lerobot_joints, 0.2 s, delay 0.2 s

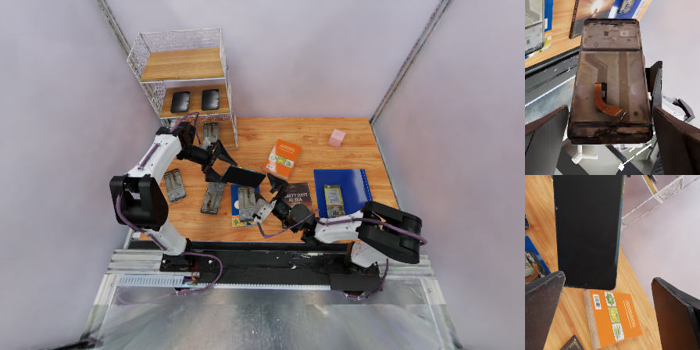R joints 67 89 23 68 20 -49, 239 23 193, 69 72 7, 45 -50 74, 84. L joints -2 98 82 -72 54 -27, 281 149 219, -1 -82 -58, 42 -53 74, 76. Camera -114 11 864, 51 2 -86, 2 -100 -1
{"right_j1.pos": 66.6, "right_j2.pos": 88.7, "right_j3.pos": 23.5, "right_j4.pos": 68.2, "right_j5.pos": 20.0, "right_j6.pos": -48.6, "right_grip.pos": 100, "left_j1.pos": -1.7, "left_j2.pos": 98.1, "left_j3.pos": 82.1, "left_j4.pos": -72.4, "left_j5.pos": 54.4, "left_j6.pos": -27.2, "left_grip.pos": 90}

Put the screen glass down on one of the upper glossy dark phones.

{"right_j1.pos": 44.1, "right_j2.pos": 85.7, "right_j3.pos": 24.1, "right_j4.pos": 68.7, "right_j5.pos": -24.2, "right_j6.pos": -40.0, "right_grip.pos": 100, "left_j1.pos": 1.0, "left_j2.pos": 87.1, "left_j3.pos": 83.1, "left_j4.pos": -66.9, "left_j5.pos": 41.3, "left_j6.pos": -26.5, "left_grip.pos": 73}
